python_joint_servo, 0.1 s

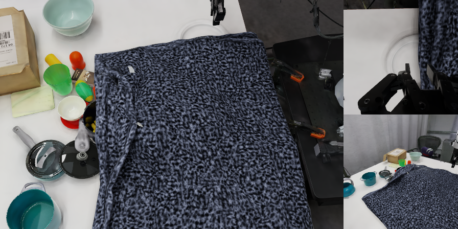R joints -14 6 -18 -139 1 145 -33, 410 -260 105, -3 -1 -100, -2 100 -1, 37. Camera 606 569 943, -3 -50 -86, -100 8 -1
arm.servo_j([-0.249, 0.109, -0.307, -2.431, 0.022, 2.534, -0.581])
arm.gripper.move(0.037)

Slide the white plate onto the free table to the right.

arm.servo_j([-0.269, 0.150, -0.306, -2.390, 0.065, 2.546, -0.634])
arm.gripper.move(0.038)
